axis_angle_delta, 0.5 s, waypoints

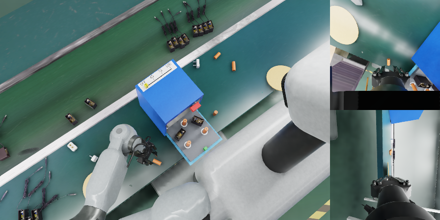R 124 -537 28, 98 0 -21, 21 1 98, 4. L 210 201 70, -30 -16 -94, 47 -88 0, 35. Camera 89 247 1242, 22 -18 -96, -58 -81 1

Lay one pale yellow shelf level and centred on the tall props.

right position: 0.0 0.3 1.3; rotation: 0.93 -0.37 -0.03 0.5; gripper: 0.0
left position: 0.0 0.0 0.0; rotation: -0.35 -0.06 -0.94 0.2; gripper: 3.6
